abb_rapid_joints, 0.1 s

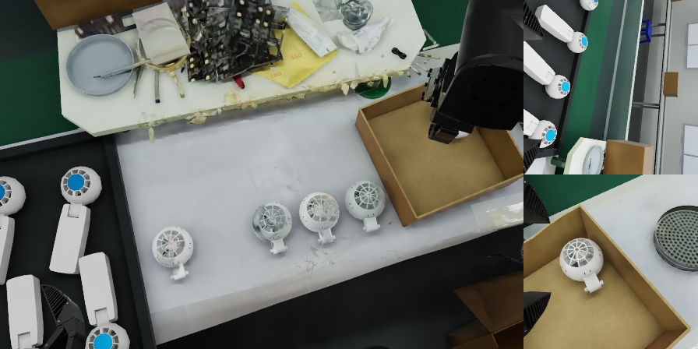R joints 31 -122 -19 -120 63 -61 36, 353 -434 98, 20 -37 -91, -53 74 -42, 70. L joints 3 7 8 -156 15 77 -3, 474 224 200, 94 -14 -30, -14 -99 2, 94. Camera 233 21 889, 24 -19 -95, -61 -79 0
T_ROB_R: MoveAbsJ [31.0,-122.3,-19.0,-119.7,63.0,-61.4,36.2], vmax, fine, tool0;
T_ROB_R: g_MoveTo 70.1;
T_ROB_L: MoveAbsJ [2.6,7.4,8.4,-156.2,15.2,76.6,-2.5], vmax, fine, tool0;
T_ROB_L: g_MoveTo 94.4;

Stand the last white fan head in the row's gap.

T_ROB_R: MoveAbsJ [29.2,-119.9,-16.9,-119.2,59.1,-61.1,41.9], vmax, fine, tool0;
